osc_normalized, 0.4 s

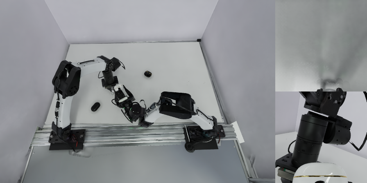R 224 88 155, 89 43 12, 40 -89 24, 54. L 306 159 23, -16 -3 -99, 23 -97 -1, 16. Camera -197 -12 876, 49 0 -87, -3 -100 -2

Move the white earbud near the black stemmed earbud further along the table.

[0.000, 0.000, 0.000, 0.000, 0.000, 0.000, 0.08, 0.001, 0.001, -0.002, 0.000, 0.000, 0.000, 0.80]
